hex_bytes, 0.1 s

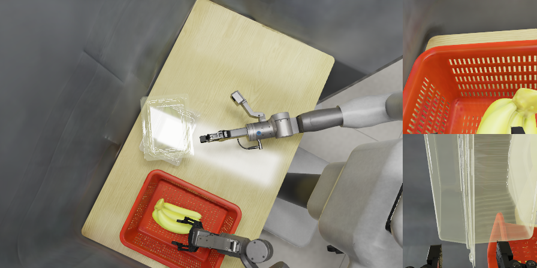R 13 938 94, -99 2 -17, 2 100 0, 44. L -65 934 -194, -89 43 12, 21 17 96, 57. Camera 1104, 1 99 12, 100 -1 0

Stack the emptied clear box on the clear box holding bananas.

80F7ED7BB8008008004D2800800800800800800327
